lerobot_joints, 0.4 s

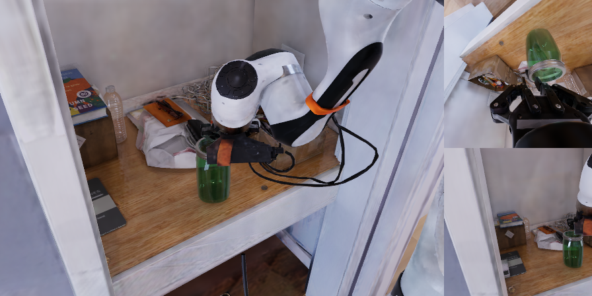R joints 24 2 -20 -142 -79 157 110, 543 15 183, 49 -35 -80, 55 84 -3, 31. Camera -81 509 756, 64 -48 -60, -60 -80 0
{"j1.pos": 24.0, "j2.pos": 2.4, "j3.pos": -20.0, "j4.pos": -142.5, "j5.pos": -79.2, "j6.pos": 156.8, "j7.pos": 109.6, "grip.pos": 35}

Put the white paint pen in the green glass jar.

{"j1.pos": 18.6, "j2.pos": -1.1, "j3.pos": -25.6, "j4.pos": -143.7, "j5.pos": -53.5, "j6.pos": 164.6, "j7.pos": 68.0, "grip.pos": 35}
